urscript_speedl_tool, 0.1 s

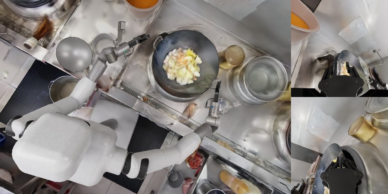R 571 947 170, 27 12 96, 54 80 -25, 10. L 80 891 445, 80 19 57, 48 -77 -42, 39. Camera 1181, 9 99 8, 100 -9 0

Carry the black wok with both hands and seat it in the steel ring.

speedl(in_tool([-0.011, 0.009, 0.017, 0.07, -0.06, 0.03]), a=5) # right
rq_move(255) # right
speedl(in_tool([0.000, 0.000, 0.000, 0.00, 0.00, 0.00]), a=5) # left
rq_move(114) # left
